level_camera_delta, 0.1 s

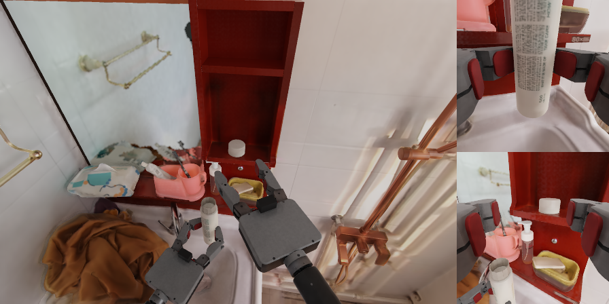R 32 432 447, -37 0 93, 93 2 37, 106. L -60 715 458, 48 1 88, 88 4 -48, 27. Base. Camera 678, 0 63 78, 100 0 0

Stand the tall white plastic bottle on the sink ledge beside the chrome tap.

R494509497500497502499 L501512499500500500476 B500500500
